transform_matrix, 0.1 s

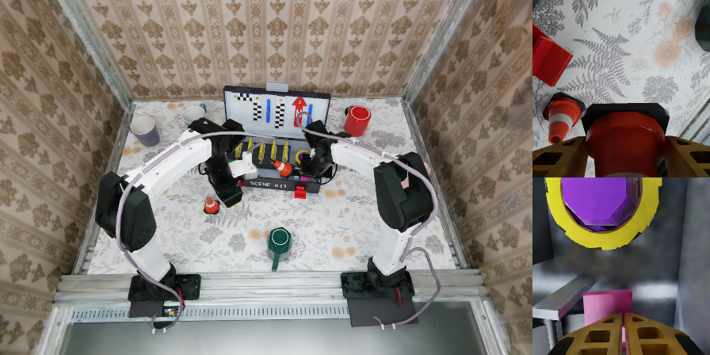R 349 -134 48, 21 16 -96, -12 -98 -19, 0. L 226 118 143, -17 -12 -98, -84 -50 20, 45. Camera -159 8 901, 51 0 -86, -1 -100 -1
right matrix: 0.970 -0.117 0.211 0.349 -0.153 -0.975 0.161 -0.134 0.186 -0.189 -0.964 0.048; gripper: 0.000
left matrix: 0.516 -0.840 -0.168 0.226 -0.857 -0.503 -0.117 0.118 0.014 0.204 -0.979 0.143; gripper: 0.045

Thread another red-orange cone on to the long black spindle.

right matrix: 0.970 -0.110 0.217 0.351 -0.149 -0.973 0.175 -0.131 0.192 -0.202 -0.960 0.044; gripper: 0.001
left matrix: 0.428 -0.881 -0.204 0.245 -0.897 -0.386 -0.216 0.102 0.112 0.275 -0.955 0.156; gripper: 0.035
